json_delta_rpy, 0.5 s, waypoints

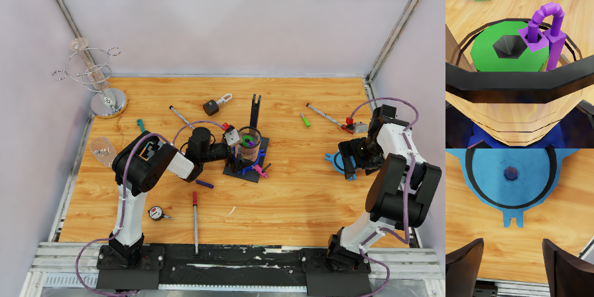R 266 -406 73, 13 3 -99, 19 -98 0, 66. L 345 -52 63, 28 -95 -16, -96 -28 -2, 78. Camera -163 7 962, 50 3 -86, 2 -100 -2

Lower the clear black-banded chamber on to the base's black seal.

{"right": {"position": {"x": -0.1, "y": 0.1, "z": 0.0}, "rotation": {"roll": 0.0, "pitch": 0.1, "yaw": 0.0}}, "left": {"position": {"x": 1.6, "y": -0.6, "z": 0.2}, "rotation": {"roll": 0.3, "pitch": 0.3, "yaw": 0.3}, "grip": 1.00}}
